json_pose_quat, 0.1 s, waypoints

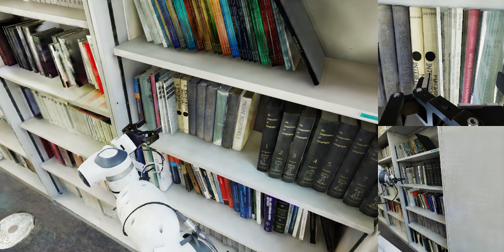R 684 466 530, 99 -15 -1, 15 99 -8, 88. Camera 13 -2 1145, 72 33 -61, 42 -91 1
{"arm": {"position": [0.684, 0.466, 0.530], "rotation": [0.699, 0.026, 0.710, -0.079], "gripper": 0.088}}

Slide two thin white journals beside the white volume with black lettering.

{"arm": {"position": [0.689, 0.469, 0.531], "rotation": [0.703, 0.022, 0.707, -0.074]}}
